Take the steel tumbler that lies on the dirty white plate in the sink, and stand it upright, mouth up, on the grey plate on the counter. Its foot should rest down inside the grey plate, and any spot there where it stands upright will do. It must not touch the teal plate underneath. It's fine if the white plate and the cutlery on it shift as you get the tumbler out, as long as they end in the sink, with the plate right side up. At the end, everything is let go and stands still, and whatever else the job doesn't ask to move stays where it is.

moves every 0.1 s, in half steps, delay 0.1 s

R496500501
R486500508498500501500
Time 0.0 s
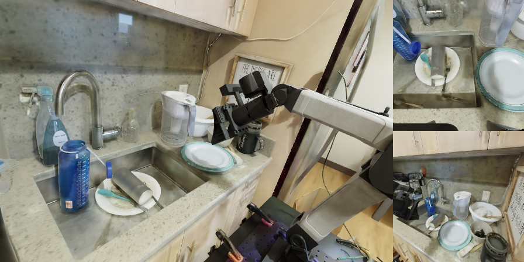C523 R532570398445567549567501574074

R469502517496498499500
R449506527491496498500
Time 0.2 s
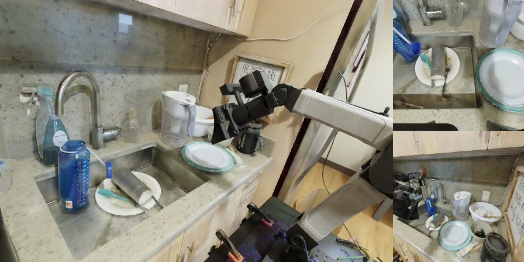C523 R531568399444567549567501574074

R431520534486494496500
R415534538482494495500
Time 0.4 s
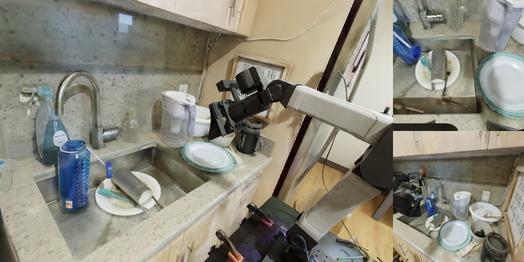C523 R526568403444567548566502575074

R403544538480492495500
R392556538476492494500
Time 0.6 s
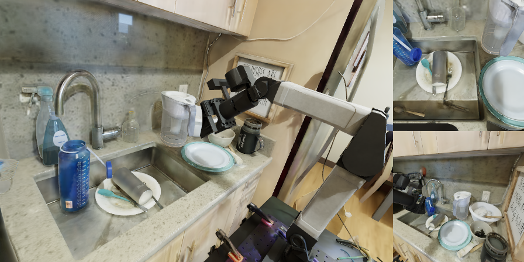C523 R519570407444570545565504575074

R387570540474492495500
R384586539473492493500
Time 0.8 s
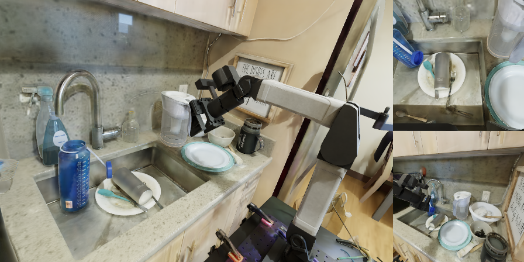C523 R509573412444572541564506576074

R386606532471492492500
R389622525468492490500
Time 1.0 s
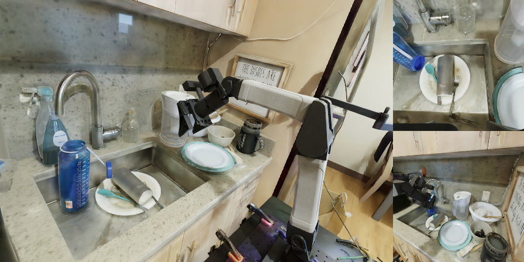C523 R499580417444574537563510577074

R395636517468492490500
R403646510468492490500
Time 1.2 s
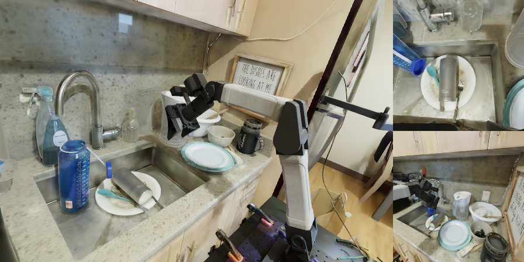C523 R490589421444576532562513578074

R415654501468494490500
R426654494470494490500
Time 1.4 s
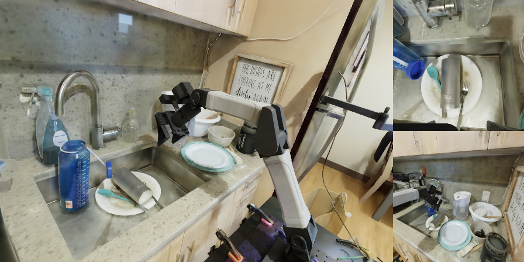C523 R482600424445579526561517578074

R438652486472494489500
R451644481473494491500
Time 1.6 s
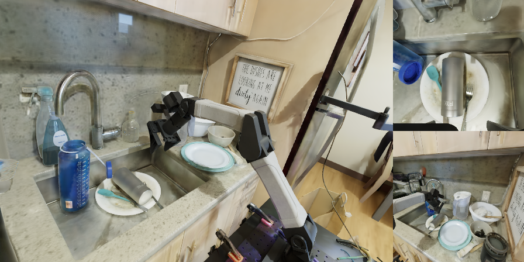C523 R476610425445581522560520578074

R462634475475496491500
R474618474476496490500
